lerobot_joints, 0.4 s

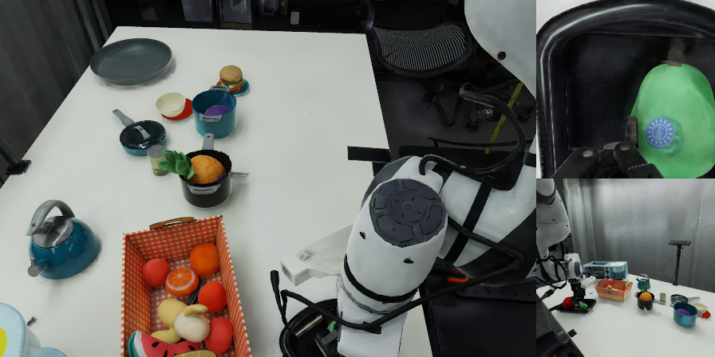R joints -10 18 43 -143 -29 154 -67, 371 274 44, 0 0 -100, -82 -57 0, 53. Camera 481 507 668, 6 -68 -74, -100 -9 0
{"j1.pos": -10.4, "j2.pos": 17.5, "j3.pos": 42.5, "j4.pos": -143.3, "j5.pos": -29.0, "j6.pos": 154.1, "j7.pos": -67.2, "grip.pos": 61}

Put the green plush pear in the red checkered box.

{"j1.pos": -18.4, "j2.pos": 9.4, "j3.pos": 52.3, "j4.pos": -143.8, "j5.pos": -15.7, "j6.pos": 149.2, "j7.pos": -77.3, "grip.pos": 16}
